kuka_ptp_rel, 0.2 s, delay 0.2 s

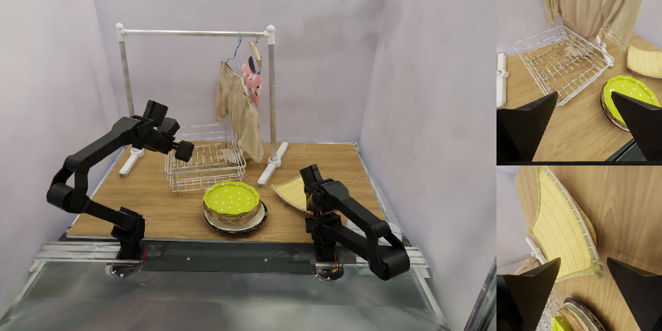R joints 26 16 14 -47 17 109, 170 -277 53, 68 1 -73, -73 -1 -68, 71. L joints -28 51 57 -48 1 0, 236 175 235, 65 -36 -67, -49 -87 0, 84. Camera -813 -78 822, 85 2 -52, 2 -100 0

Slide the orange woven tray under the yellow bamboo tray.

R: PTP_REL {A1 -8.38, A2 1.49, A3 0.42, A4 1.48, A5 -1.18, A6 -1.34}
R: GRIP(68.3)
L: GRIP(86.0)
